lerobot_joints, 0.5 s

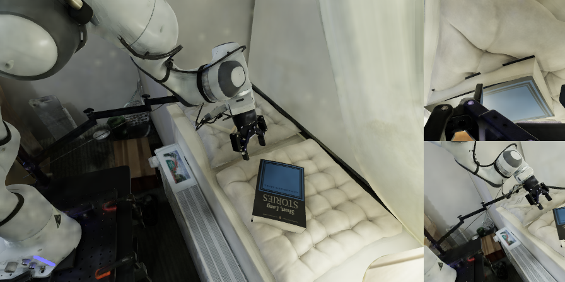R joints -2 25 18 -111 -49 131 106, 638 80 140, 25 -40 -88, 85 53 0, 85. Camera 369 -366 688, 19 69 -70, 96 -26 0
{"j1.pos": -1.6, "j2.pos": 25.4, "j3.pos": 17.5, "j4.pos": -110.6, "j5.pos": -49.2, "j6.pos": 130.7, "j7.pos": 106.4, "grip.pos": 84}

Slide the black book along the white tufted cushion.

{"j1.pos": 1.7, "j2.pos": 30.5, "j3.pos": 14.9, "j4.pos": -104.3, "j5.pos": -51.3, "j6.pos": 124.9, "j7.pos": 113.4, "grip.pos": 84}
